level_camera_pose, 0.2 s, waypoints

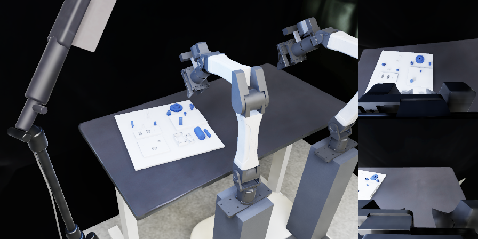R 472 652 1312, -41 64 64, 84 0 54, 74. L 58 707 1161, -31 74 59, 89 0 46, 36. Camera 886, 0 58 81, 100 0 0
R618663578459564564584500554074 L514677540469574559589500546036

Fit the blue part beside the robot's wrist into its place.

L515683549472578556589500546036
